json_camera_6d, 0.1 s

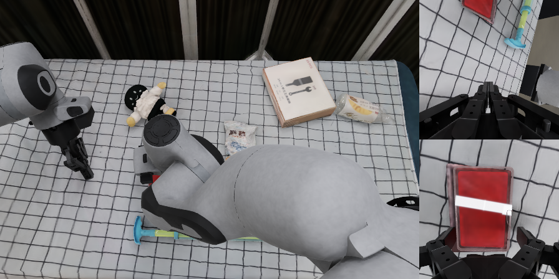R -91 105 821, -1 38 93, -14 -92 37, 85. L -319 85 740, 25 83 49, 25 44 -87, 1. Camera 823, 1 -38 -93
{"right": {"position": [-0.091, 0.105, 0.821], "rotation": [-0.990, 0.125, -0.062, -0.139, -0.918, 0.370], "gripper": 0.085}, "left": {"position": [-0.319, 0.085, 0.740], "rotation": [0.935, -0.341, 0.093, 0.246, 0.437, -0.865], "gripper": 0.001}}

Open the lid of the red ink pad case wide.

{"right": {"position": [-0.084, 0.095, 0.793], "rotation": [-0.989, -0.136, 0.061, 0.148, -0.935, 0.322], "gripper": 0.085}, "left": {"position": [-0.319, 0.085, 0.740], "rotation": [0.935, -0.341, 0.093, 0.246, 0.437, -0.865], "gripper": 0.001}}
